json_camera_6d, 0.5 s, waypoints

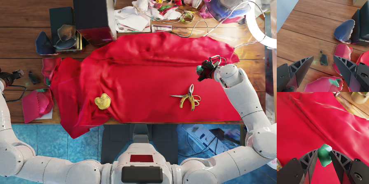R 366 -132 1054, -27 -26 93, 72 -69 2, 30. L -671 -100 968, -12 -39 91, 95 -30 -1, 70. Camera 1123, -1 -3 -100
{"right": {"position": [0.366, -0.132, 1.054], "rotation": [-0.637, -0.673, -0.376, 0.721, -0.693, 0.018], "gripper": 0.030}, "left": {"position": [-0.671, -0.100, 0.968], "rotation": [-0.277, -0.871, -0.405, 0.954, -0.301, -0.005], "gripper": 0.070}}

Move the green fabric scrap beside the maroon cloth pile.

{"right": {"position": [0.113, -0.063, 1.053], "rotation": [-0.912, -0.107, -0.397, 0.084, -0.994, 0.075], "gripper": 0.000}, "left": {"position": [-0.671, -0.100, 0.968], "rotation": [-0.278, -0.871, -0.405, 0.954, -0.301, -0.006], "gripper": 0.070}}
